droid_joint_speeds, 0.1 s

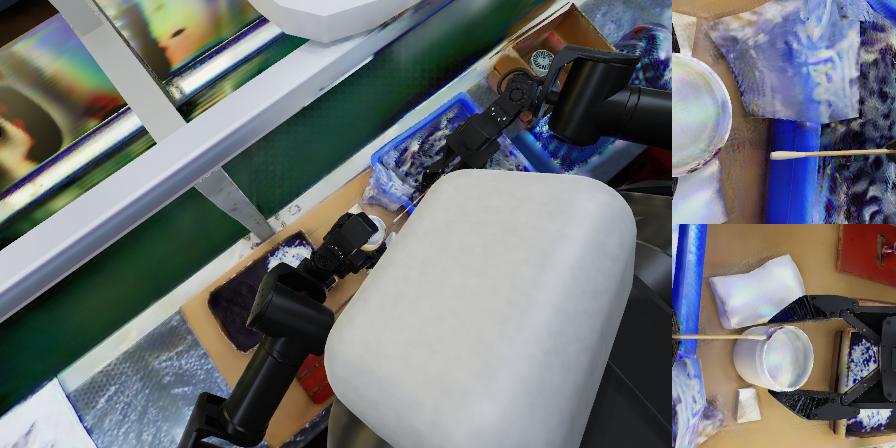R joints 55 -65 -30 -133 -12 10 64, 218 -242 130, -4 61 -79, 100 6 0, 2. L joints -14 30 -61 -127 1 57 -31, 232 -114 43, 4 -70 -71, -100 -6 0, 71. Camera 157 50 852, 17 -13 -98, -62 -78 0

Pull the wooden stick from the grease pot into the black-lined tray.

[0.00, -0.01, 0.03, 0.01, 0.00, -0.01, -0.02, 1.00, 0.00, 0.00, 0.00, 0.00, 0.00, 0.00, 0.00, 0.34]
